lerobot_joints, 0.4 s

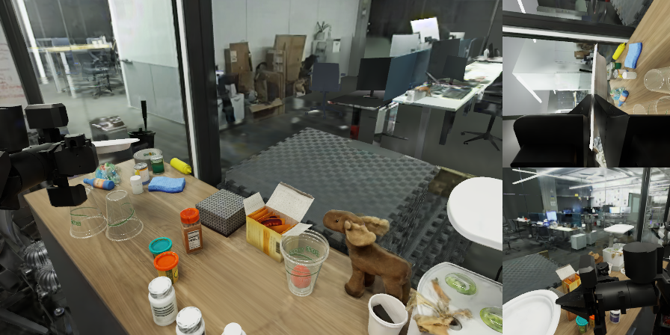R joints 32 95 49 38 -8 85, 403 284 278, 76 64 -15, -8 -14 -99, 2. Camera 223 -361 510, 65 61 -44, 68 -73 -1
{"j1.pos": 32.4, "j2.pos": 95.1, "j3.pos": 48.6, "j4.pos": 38.0, "j5.pos": -7.7, "j6.pos": 85.5, "grip.pos": 2}

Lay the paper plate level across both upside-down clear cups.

{"j1.pos": 33.4, "j2.pos": 115.4, "j3.pos": 40.3, "j4.pos": 70.2, "j5.pos": -7.7, "j6.pos": 89.1, "grip.pos": 0}
